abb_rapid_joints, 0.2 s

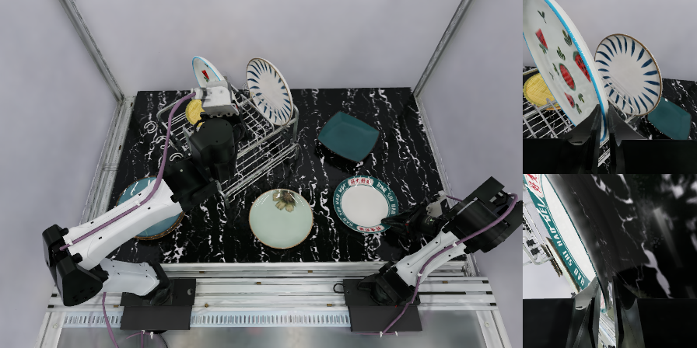R joints -55 108 41 -38 -54 -16, 210 -369 17, 56 59 -58, -43 -40 -81, 8. L joints -53 75 72 1 -48 -13, 331 75 401, 100 -8 -1, -8 -97 21, 6. Camera -169 11 963, 50 1 -86, 0 -100 -1
T_ROB_R: MoveAbsJ [-54.5,108.2,41.1,-37.9,-53.9,-16.4], vmax, fine, tool0;
T_ROB_R: g_MoveTo 7.6;
T_ROB_L: MoveAbsJ [-53.3,74.7,72.4,0.7,-47.8,-13.2], vmax, fine, tool0;
T_ROB_L: g_MoveTo 5.9;

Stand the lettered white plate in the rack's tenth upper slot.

T_ROB_R: MoveAbsJ [-55.5,104.6,41.6,-42.6,-55.7,-17.8], vmax, fine, tool0;
T_ROB_R: g_MoveTo 0.0;
T_ROB_L: MoveAbsJ [-53.2,74.5,72.0,3.7,-45.2,-14.6], vmax, fine, tool0;
T_ROB_L: g_MoveTo 0.0;
